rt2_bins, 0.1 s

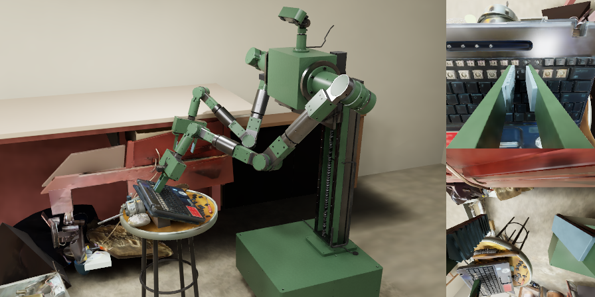R 394 -398 128, 28 1 -96, -96 -3 -28, 86. L 600 -40 104, 55 1 -83, 5 -100 2, 15. Camera 938 1681 909, -32 -88 -34, -94 34 0

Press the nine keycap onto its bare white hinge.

0 128 128 128 128 128 128 0 128 128 128 128 128 127 255
